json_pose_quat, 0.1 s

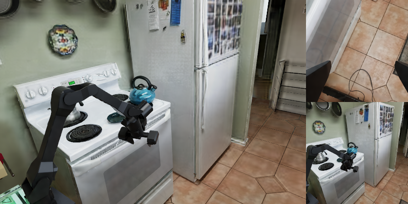R 451 -65 -2, 37 12 -92, 26 -97 -2, 86. Camera -159 -583 536, 76 53 -38, 55 -83 -7
{"arm": {"position": [0.451, -0.065, -0.002], "rotation": [0.038, -0.972, -0.125, -0.198], "gripper": 0.086}}

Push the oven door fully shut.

{"arm": {"position": [0.449, -0.073, 0.006], "rotation": [0.041, -0.972, -0.125, -0.197]}}
